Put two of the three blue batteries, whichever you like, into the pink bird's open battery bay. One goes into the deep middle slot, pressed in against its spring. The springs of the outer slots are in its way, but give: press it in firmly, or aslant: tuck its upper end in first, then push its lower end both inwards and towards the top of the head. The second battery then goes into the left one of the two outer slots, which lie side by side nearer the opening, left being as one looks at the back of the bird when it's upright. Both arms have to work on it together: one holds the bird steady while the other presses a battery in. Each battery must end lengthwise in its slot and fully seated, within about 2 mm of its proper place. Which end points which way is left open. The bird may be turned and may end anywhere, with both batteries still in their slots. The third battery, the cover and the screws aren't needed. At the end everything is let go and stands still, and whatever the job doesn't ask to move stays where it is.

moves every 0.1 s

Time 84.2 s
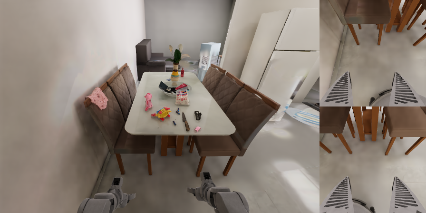C532 R561712351500585552600499501119e553609231 L450717344500587549600500499119e439609227 E500530

R500496502 L500496503 B500500499 E501502
R500492504501499500500 L500492505501501500500
R501483510503498500500 L500481513504502500500
R502476513505498500500 L500474518505502500500
R502465516506497500500 L500463522506503500500
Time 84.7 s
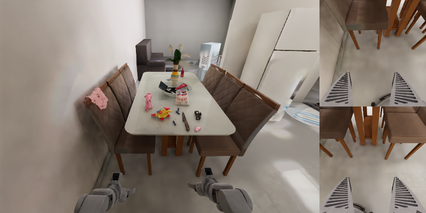C532 R562703356499582557600499503119e555610230 L449708350501584554600501497119e437609227 E500530

R501457519507495501500 L500453526508504499500
R502449521509494501500 L500445528510505499500
R505445520509495500500 L498443527510505499500
R507443517509495500500 L498441524510505499500
R505442515510495501500 L499439521510505499500
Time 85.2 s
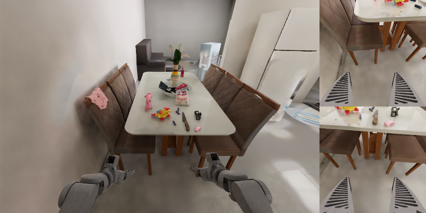C532 R563675367492571570599499513119e563610228 L449679364508573567599500489119e430607226 E500530

R506441511510495501500 L500438517510506499500
R505441508510494502500 L499438514511506499500
R504441505510494502500 L499437510511506498500
R504440502510494502500 L500436507511506498500
R503441499510494502500 L500437503511505498500
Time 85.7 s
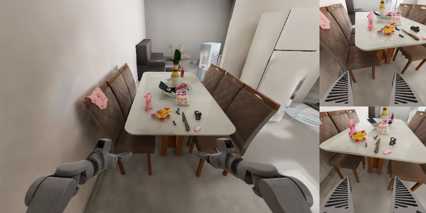C532 R566644371482557580597500522119e571609224 L448646370517559579598500479119e423604222 E500530

R503443497510495501500 L501439499510505497500
R502452495508496502500 L502448496509505497500
R501460494507496502500 L502456495507505498500
R500472495505497501500 L503469494505503499500
R500480495503498501500 L502478495504502499500
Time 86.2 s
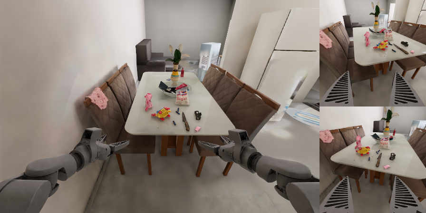C532 R567623369475546585596500528119e575608221 L448624369524547585596500473119e420601217 E500530

R500488497 L502487496
R500494498501499500500 L501491498
R500498498 L502496499
hold
hold
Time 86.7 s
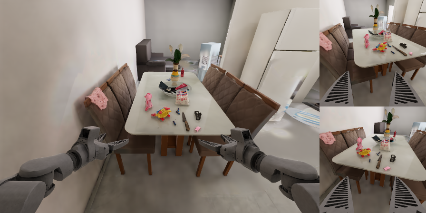C532 R567621368474545585596500529119e576608221 L448621368525546585596500472119e420601217 E500530

hold
B505499501
B510499502
B515499503
B519498504
B521498504
B521497504
B522497504
